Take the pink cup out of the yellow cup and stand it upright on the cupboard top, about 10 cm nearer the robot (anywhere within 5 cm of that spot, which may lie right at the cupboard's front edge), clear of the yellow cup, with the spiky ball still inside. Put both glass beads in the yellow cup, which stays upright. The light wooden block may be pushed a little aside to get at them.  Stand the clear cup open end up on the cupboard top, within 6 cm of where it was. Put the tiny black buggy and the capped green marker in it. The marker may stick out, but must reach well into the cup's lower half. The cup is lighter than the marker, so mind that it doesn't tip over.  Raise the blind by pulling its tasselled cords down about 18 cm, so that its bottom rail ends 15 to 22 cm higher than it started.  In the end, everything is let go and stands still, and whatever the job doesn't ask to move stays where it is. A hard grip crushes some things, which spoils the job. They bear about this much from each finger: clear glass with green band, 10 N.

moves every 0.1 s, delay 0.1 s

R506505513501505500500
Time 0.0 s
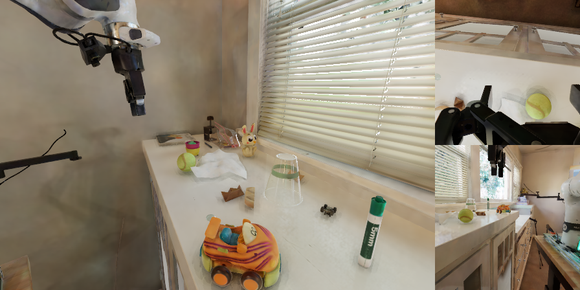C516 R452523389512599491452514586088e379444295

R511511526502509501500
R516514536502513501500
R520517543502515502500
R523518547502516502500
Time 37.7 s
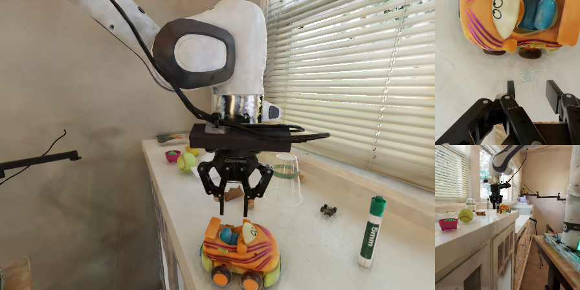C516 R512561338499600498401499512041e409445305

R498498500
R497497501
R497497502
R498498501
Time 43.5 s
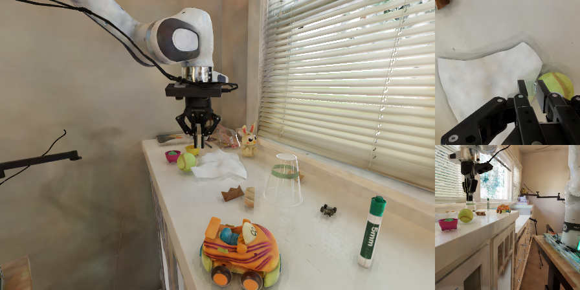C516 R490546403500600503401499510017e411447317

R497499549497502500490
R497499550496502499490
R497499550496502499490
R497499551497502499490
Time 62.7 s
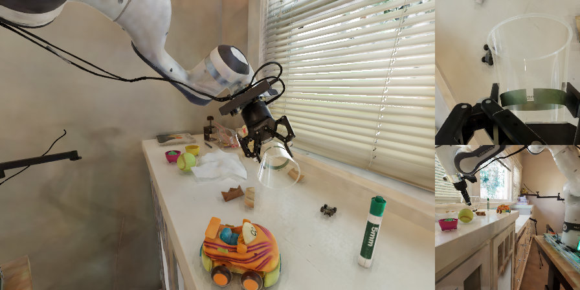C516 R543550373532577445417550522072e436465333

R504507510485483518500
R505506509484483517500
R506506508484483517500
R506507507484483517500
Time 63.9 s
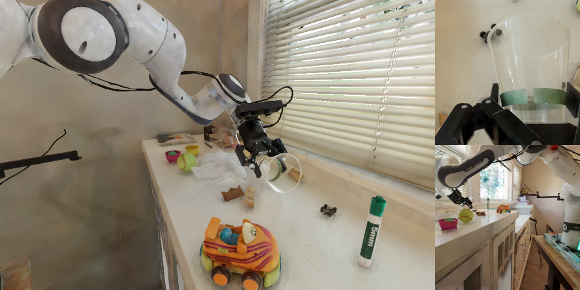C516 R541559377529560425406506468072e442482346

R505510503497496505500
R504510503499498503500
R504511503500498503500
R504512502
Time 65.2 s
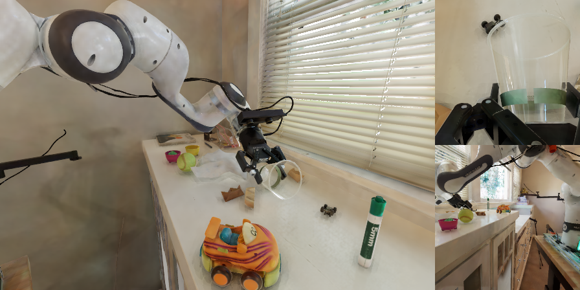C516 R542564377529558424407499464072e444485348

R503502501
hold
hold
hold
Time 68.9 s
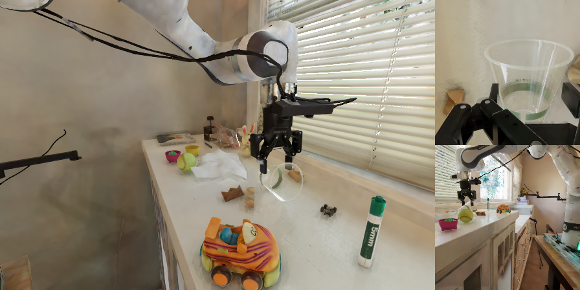C516 R542557377501600495406500465073e443464317

R499493505528497510500
R500492506529497510500
R501493506521498507500
R502494506514498504500
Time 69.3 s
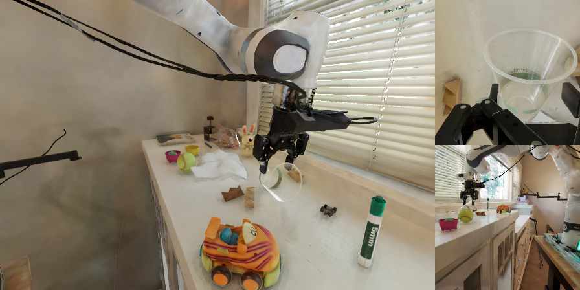C516 R541556376491598519406498465073e443463311

R503495508509498501500
R502495511507497500500
R503495510506497500500
R504495508505497500500
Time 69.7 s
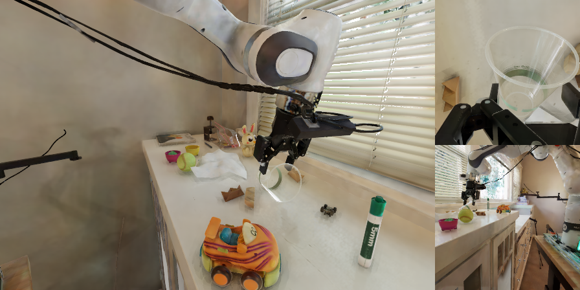C516 R541556376489596525406498465073e444463308

R505495505504498500500
R505496502503499500500
R505497502
R504498502
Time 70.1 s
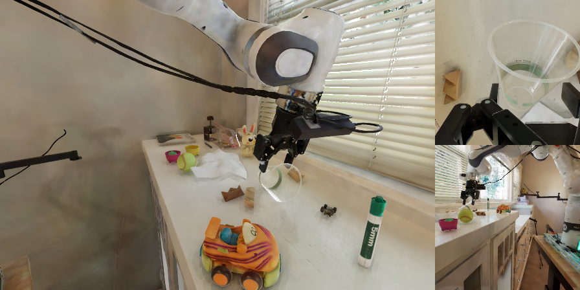C516 R541555377489595528407500463073e444463308

R502500502
R501501502
R501502502
R501502501
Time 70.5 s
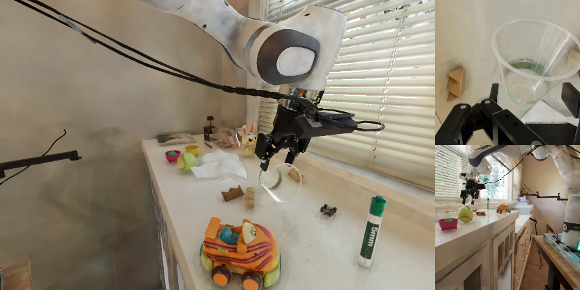C516 R542554378489595529407500463073e444463308

hold
hold
hold
R498499499
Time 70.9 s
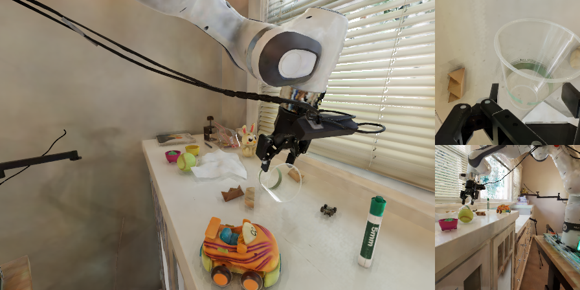C516 R543555378489595529407500463073e445463308

R498499499
R498500499
hold
hold
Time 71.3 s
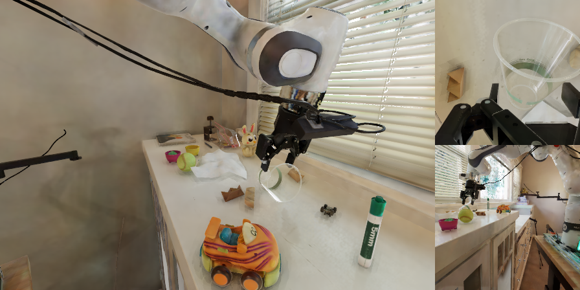C516 R542555378488595529407500463073e445463308

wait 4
R499503499500502500500
R498505499500504500500
R497507499500505500500
R497510500500505500500
R497512500500506499500
R498511500500506499500
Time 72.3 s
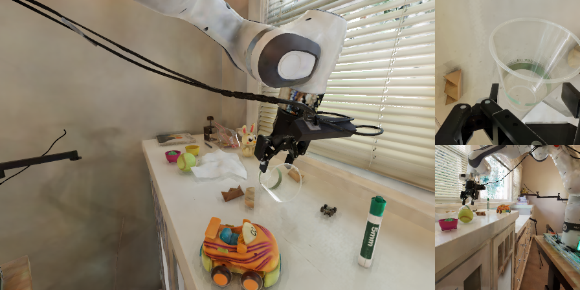C516 R541556378488595529406498465073e445463308

R498511500500505499500
R499510500500504498500
R500510500500503498500
R500511500501502498500
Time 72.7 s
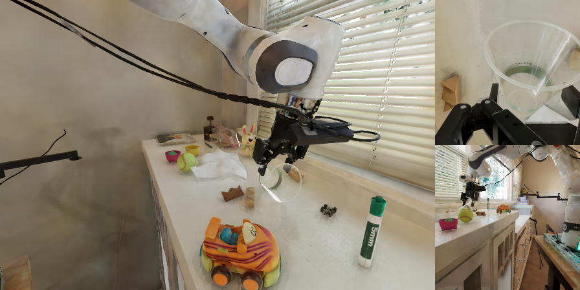C516 R541558378488595529405498468073e445463308

R500511500
R501512500
R501513500
R501515500
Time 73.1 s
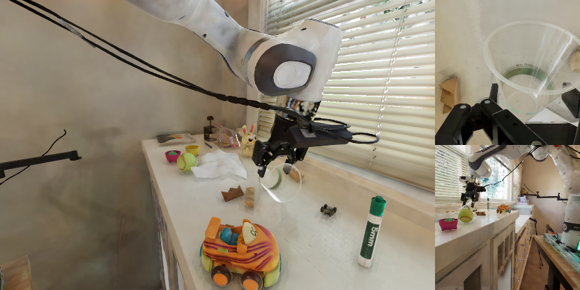C516 R541559378488595529405498468074e445463308

R501517499
R501520499
R500500500500500500500
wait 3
R500491499499501499500
R500482499498502497500
R499472496491502495500
R497465492484501493500
R496471490478501491500
R497481491475500491500
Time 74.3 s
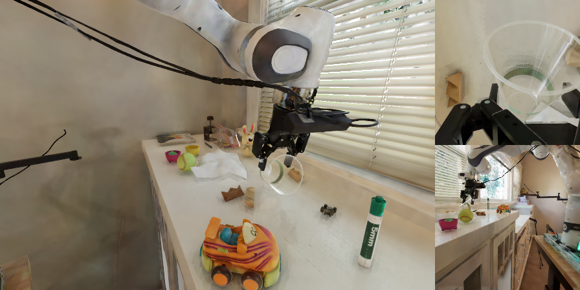C516 R541553378492597521405500468074e442462310

R498491492474500490500
R500498492474500491500
R502501492474501490500
R503501492475501490500
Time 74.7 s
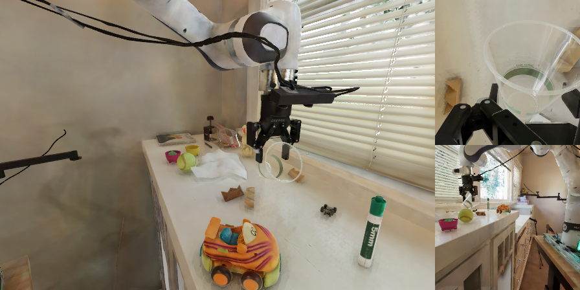C516 R539549376501600495406500467074e439460316

R505502494475501490500
R506503495476500491500
R507504496476500491500
R508505497476500490500
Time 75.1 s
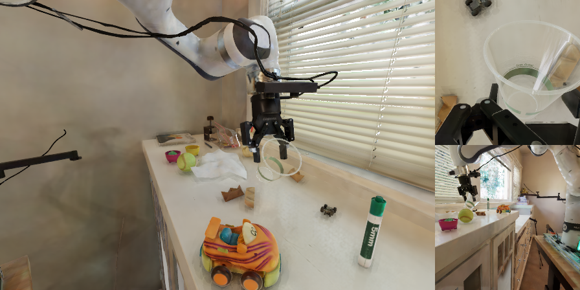C516 R538549373510595470406500467074e438462322

R508505498476500490500
R507505499475500490500
R507505499475500490500
R508505500476500490500
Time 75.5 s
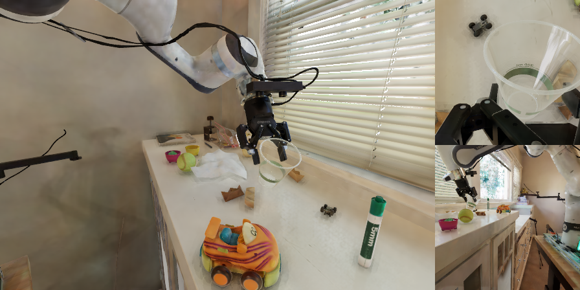C516 R538549372518583447406499466074e439466329

R508505500476500490500
R508506500476499490500
R508511500478499491500
R507515502482499492500
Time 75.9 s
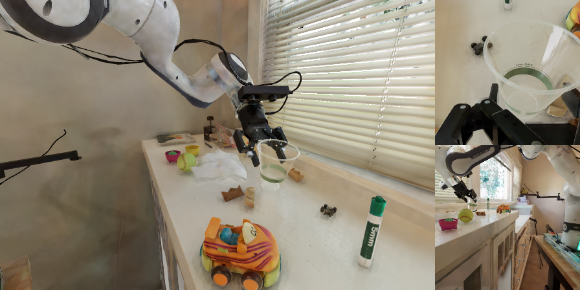C516 R538550370525565429406499466074e440472338

R507516502486500493500
R507515501489500494500
R507510501493500496500
R507509502496500497500
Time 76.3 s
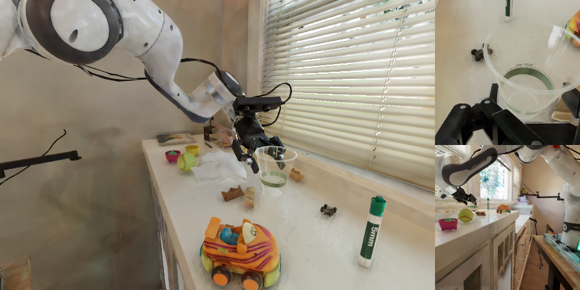C516 R538554370529553420406498465074e441478344

R506509502498500498500
R505510502
R504511502
R504510503
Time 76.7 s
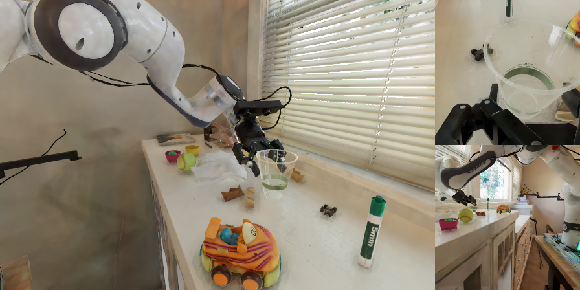C516 R539555370528551419406498466074e442480345

R504508503
R504506503
R504505503
R504505503
R504505503
R503505503
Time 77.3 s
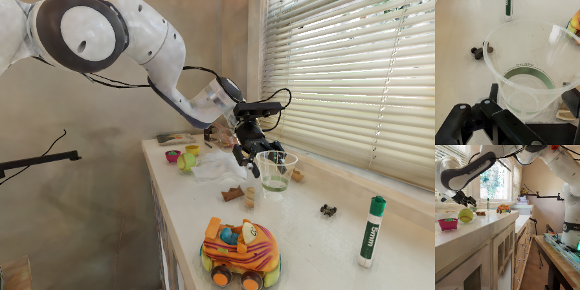C516 R539556370529551419406499466074e442481345

R503505502
R502503502
hold
hold
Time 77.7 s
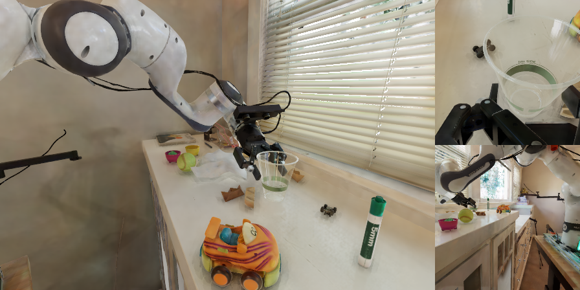C516 R540558371529550418406499466074e443482346

hold
hold
hold
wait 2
R499500499500499500514
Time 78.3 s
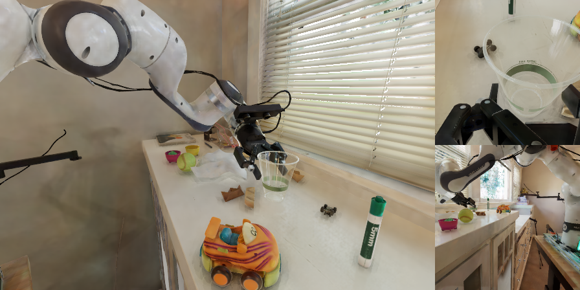C516 R540558371530550418406500466074e443482346

R499500499500499500514
R499500499500499500512
hold
hold
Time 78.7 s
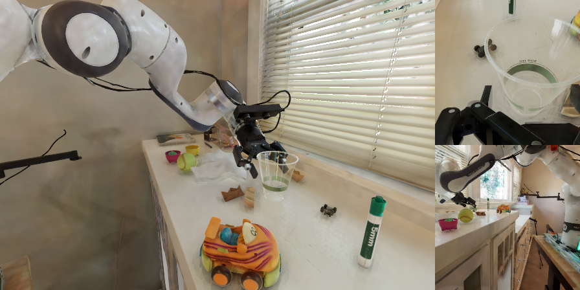C516 R540558371530550419406500466088e443482346

R500500498
R499500498
R499499498
R499498498
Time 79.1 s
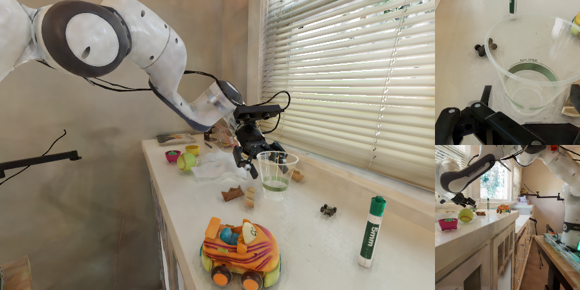C516 R540558371530550419406500465088e443482346

R500498498
R500498499
hold
hold
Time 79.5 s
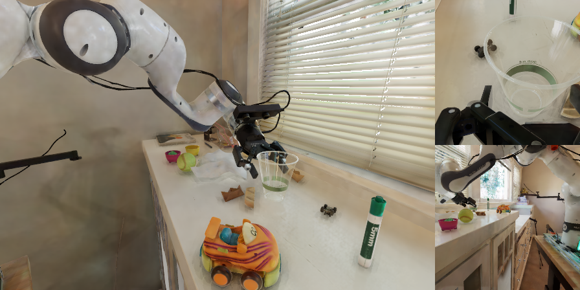C516 R540557371530550419406500465088e442481346

R494491516
R488481532
R486470539504503499500
R484462540507505499500
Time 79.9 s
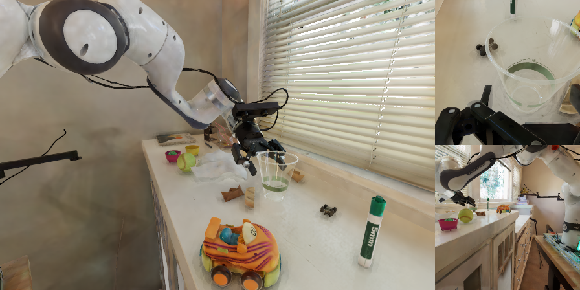C516 R539555374532550420407501464088e442481346

R488463530513509498500
R491467518519512498500
R494469507523514498500
R496470502525515498500
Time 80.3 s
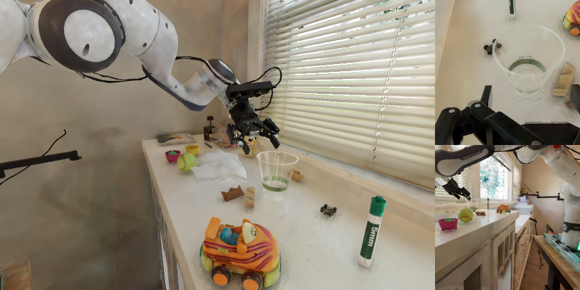C516 R536544383531558425405510469088e439479347

R499474498527515497460
R501479496527514496460
R502486492527513496460
R502491487526513496468
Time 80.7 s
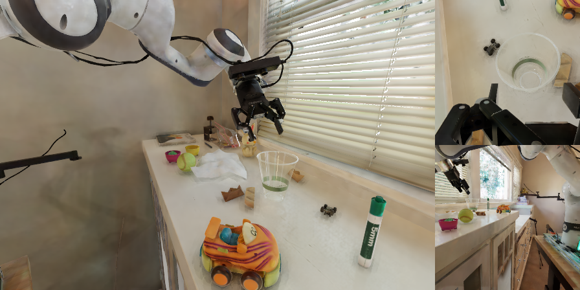C516 R538534382525574438403521486070e439472339

R503497481526513497478
R504501477526513497487
R505503474526513497500
R506504472526513496500
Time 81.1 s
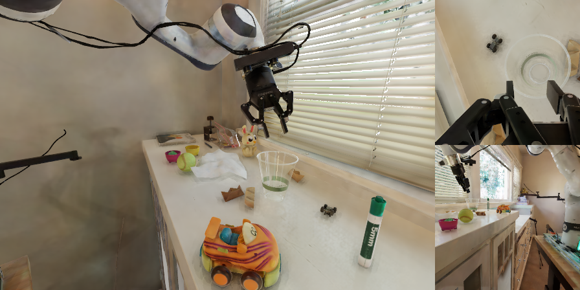C516 R542531376523587456404527504043e436463329

R506504472526513496500
R506504472526513496500
R506503472526513496500
R507502472526513495500
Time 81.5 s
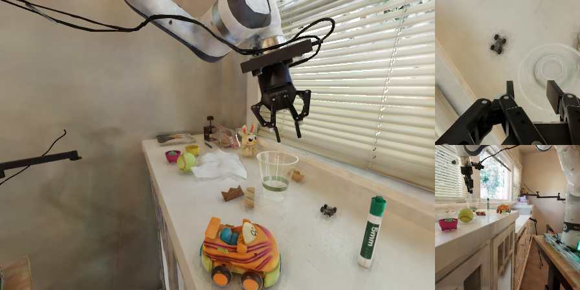C516 R547532367524594476407529523042e431456318

R509501472526512495500
R510500472526512495500
R511499473525512495500
R512499473525511495500
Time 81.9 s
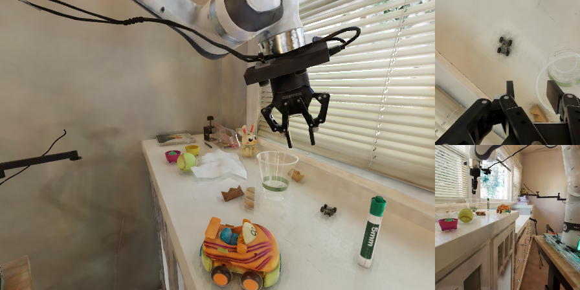C516 R551533358528596498414526543042e425451311

R512500475525510494500
R512501477525510494500
R512505479525509494500
R512509482524509494500
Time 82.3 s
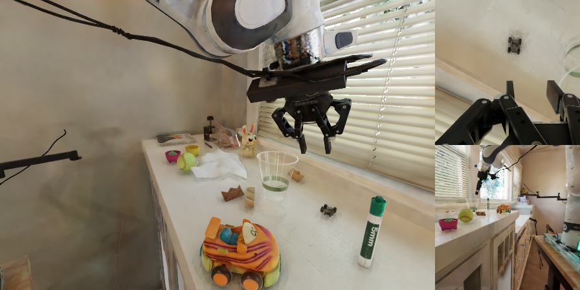C516 R555534350535592518422518559042e422449306

R510521486516505495500
R509532490509502497500
R508540495504499498500
R510531501503498499500
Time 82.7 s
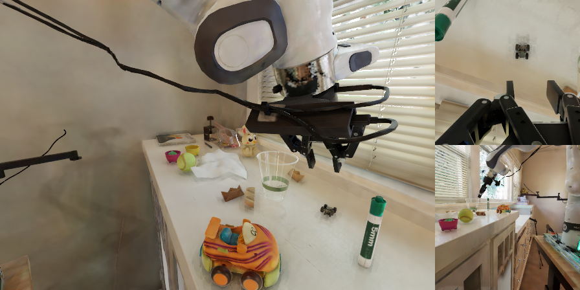C516 R556541344540587528427511568042e421449304

R512534505502498499500
R513535507502498499500
R514537508502498499500
R513531508502497499500
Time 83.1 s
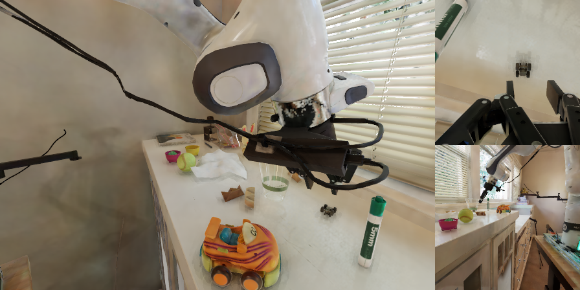C516 R556552343540587529428511568042e425450305

R516527510502497499500
R518522511502497499500
R520518512502498499500
R519512511502498499500
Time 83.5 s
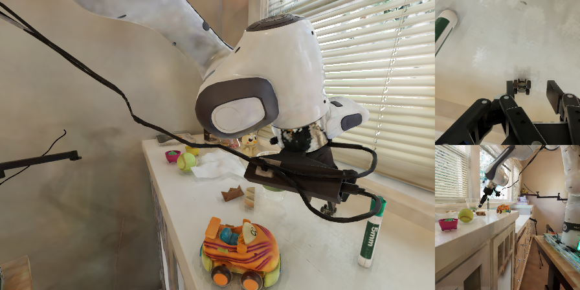C516 R557560343540587528427511568042e430453305

R520510511503498499500
R521508512503498499500
R522508512503498499500
R522508512502498499500
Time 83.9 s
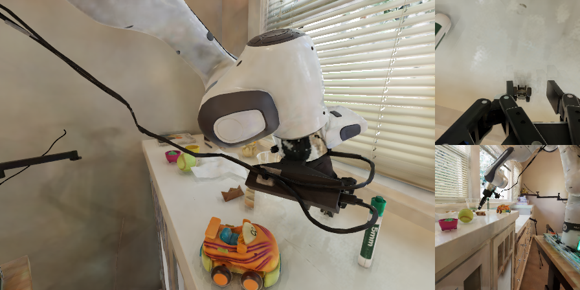C516 R558564344540587528428511568042e432454306

R522509512502498499500
R521509512502497499500
R520508512502497499500
R519505511502497499500
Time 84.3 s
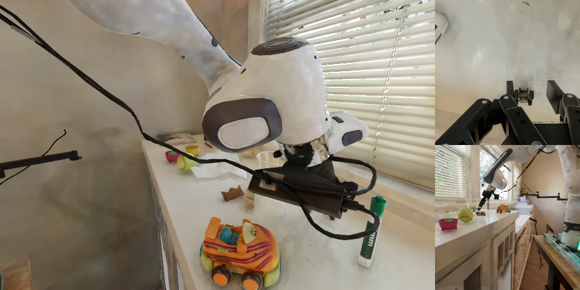C516 R559566345540587529428511568042e434455306

R518503510502498499500
R517501510502498499500
R517501509502498499500
R516501509502498499500
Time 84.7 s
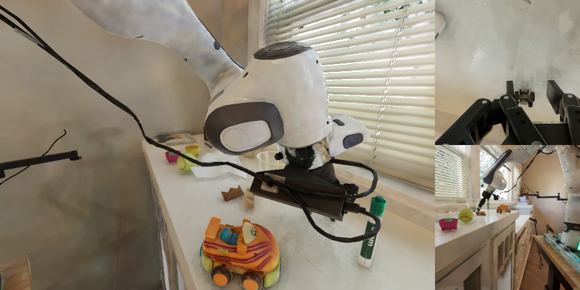C516 R560567345540587529427511568042e436456306

R515501509
R512499507
R508498505
R504497502
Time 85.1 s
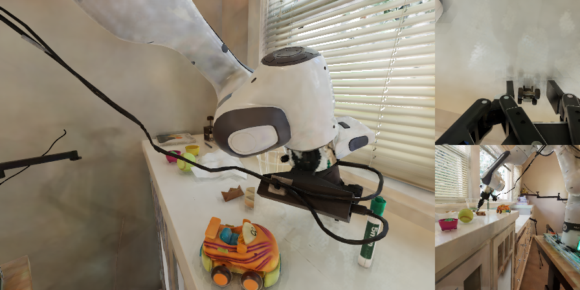C516 R563568347540586531427510567042e438458306

R500497500
R497498499
R496499498
R496499498
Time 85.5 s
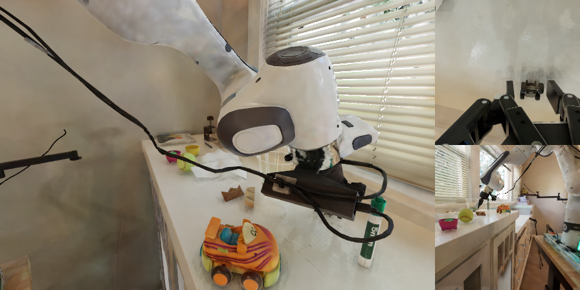C516 R565567348541586531426510567042e439459306

R496499497
R497498498
R497498498
R497498499
R497498499
R497499499
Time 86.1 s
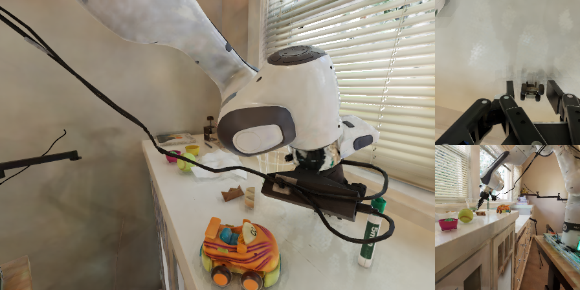C516 R564567348540586531426510567042e439459306

R497500499
R497501499
R497501499
R498501500
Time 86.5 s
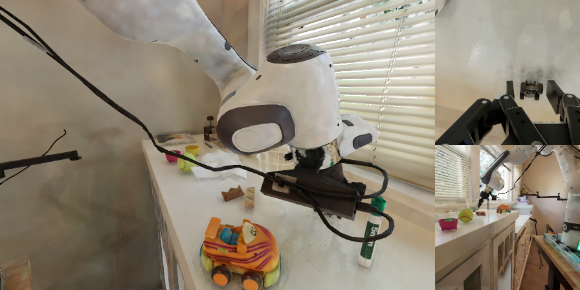C516 R564567348540586531426510567042e439458306

hold
hold
hold
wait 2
R501500500500500499460
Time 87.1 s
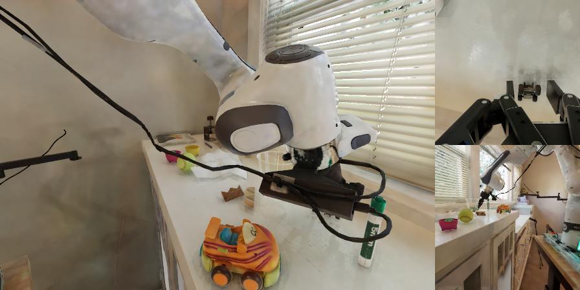C516 R563567348540586531426510567042e438458306

R501500500500500499460
R501500500500500499460
R501500500500500499470
R501500500500500499476
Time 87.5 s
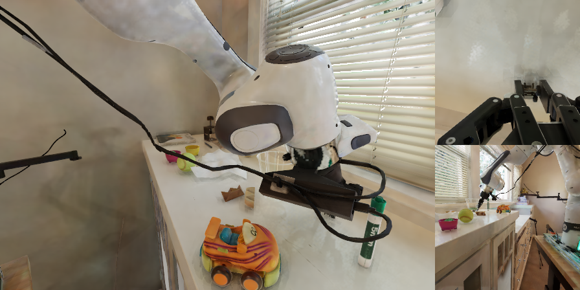C516 R563567348540586531426510567024e438458306

R501500500500500499476
R501500500500500500476
hold
hold
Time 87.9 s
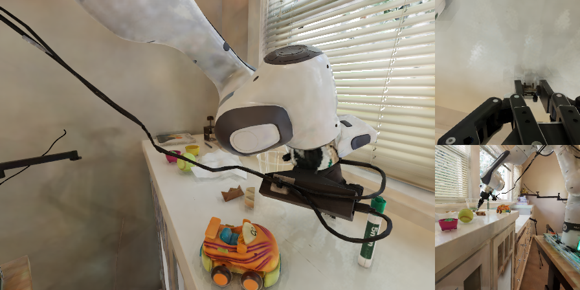C516 R563567347540586531426511567024e438458306

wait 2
R496484498499500502490
R492468494498500503490
R491446494494500509490
R492430494490501514490
R487424504486502518490
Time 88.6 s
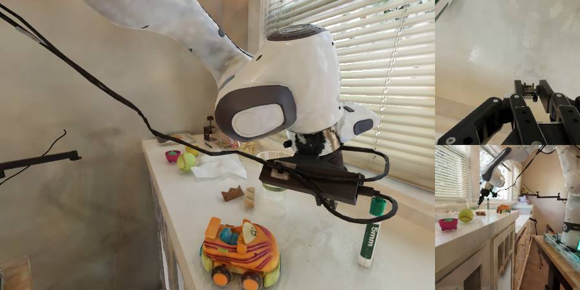C516 R562559347537588530425509565024e434456306

R483426512484504520490
R478447521485504518490
R477467525486504516490
R477484525487504514490
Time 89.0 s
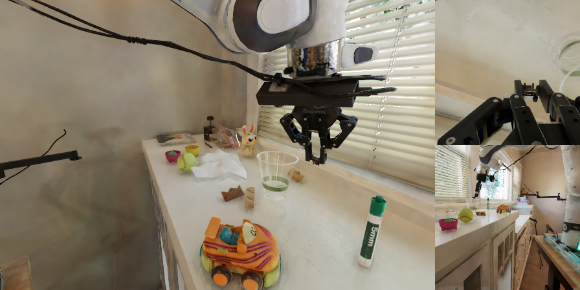C516 R554537353520596519423504564024e428452308

R487495514490504510490
R488499515490504509490
R487500517489504510490
R482499523488504511490
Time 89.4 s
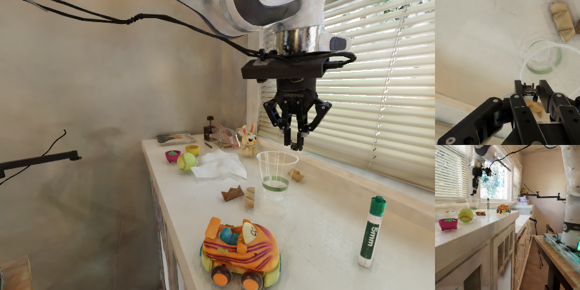C516 R545533361509599511423500564024e428452311

R490499518490504508490
R496513513491504505490
R501528506493504504490
R504528499494504503490
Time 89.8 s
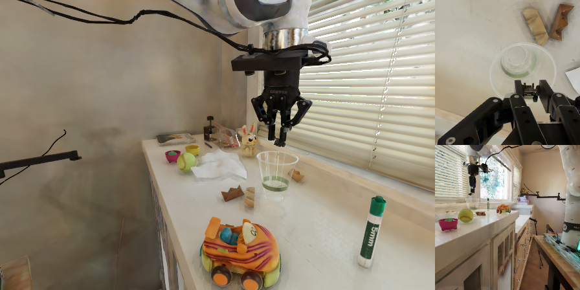C516 R539533369502600505424498565024e430454314

R506532496495503502490
R508531494495503500490
R508529494496503499490
R508524494496503498490
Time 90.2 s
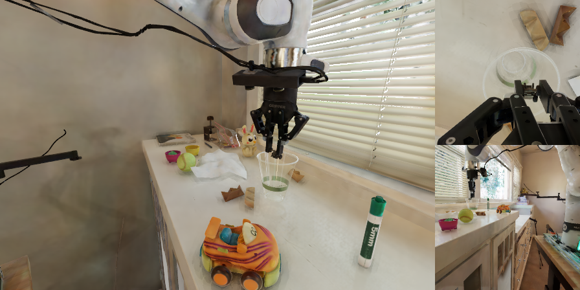C516 R538541369498600503424496565024e432456316

R507522494496503498490
R507519494496503498490
R507518494497503498490
R507514495497503498490
